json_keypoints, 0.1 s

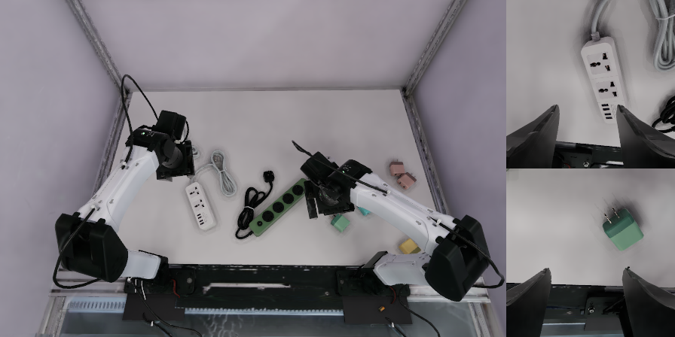R 178 -179 114, 27 -5 -96, 15 -98 10, 64. L 273 250 158, 35 5 -93, 14 -99 -1, 50. Camera -152 10 945, 49 3 -87, 1 -100 -3
{"right": {"points": [145.6, -172.4, 228.9, 171.9, -137.5, 109.4, 184.8, -220.4, 117.8]}, "left": {"points": [230.8, 243.9, 269.6, 278.0, 216.0, 157.4, 268.5, 284.9, 157.8]}}

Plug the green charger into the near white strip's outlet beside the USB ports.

{"right": {"points": [158.4, -213.9, 233.2, 168.3, -169.2, 114.5, 205.7, -244.9, 119.3]}, "left": {"points": [230.9, 243.9, 269.6, 277.8, 216.6, 157.3, 268.4, 284.4, 157.7]}}
